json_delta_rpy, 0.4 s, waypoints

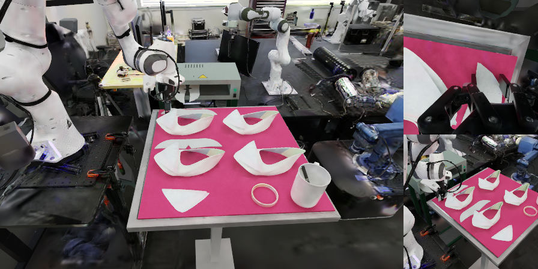R 384 266 26, -8 -1 -100, -18 98 1, 41. Camera 531 -680 632, 2 78 -63, 100 -4 0

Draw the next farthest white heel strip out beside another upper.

{"arm": {"position": {"x": -3.2, "y": -0.9, "z": -3.4}, "rotation": {"roll": 0.1, "pitch": -1.3, "yaw": -0.2}, "grip": 0.02}}
